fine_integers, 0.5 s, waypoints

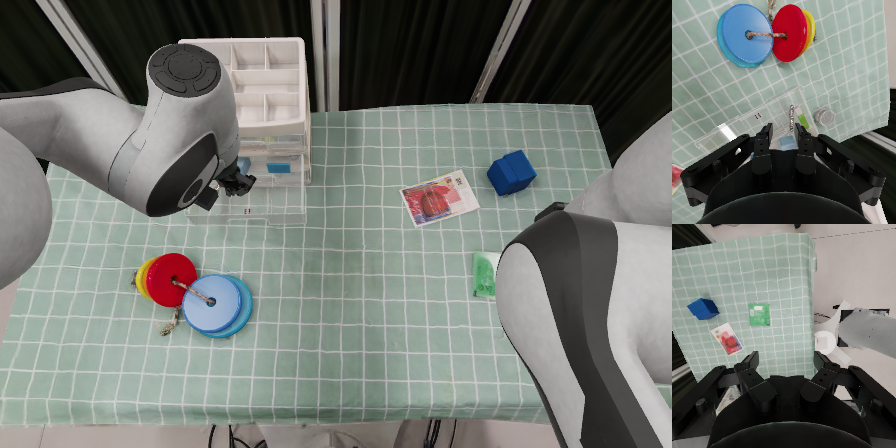R 322 -262 301, -3 0 -100, -100 2 3, 85. L 503 192 157, 12 15 -98, 35 92 18, 35. Camera 163 -30 834, 38 3 -92, 8 -100 0
32171,-26177,30106,21855,-22288,-314,8492,50270,19237,15687,5646,29884,2612,3542

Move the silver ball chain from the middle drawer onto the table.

32171,-26178,30107,21855,-22288,-314,8492,51370,19848,14589,6310,30305,2783,3554
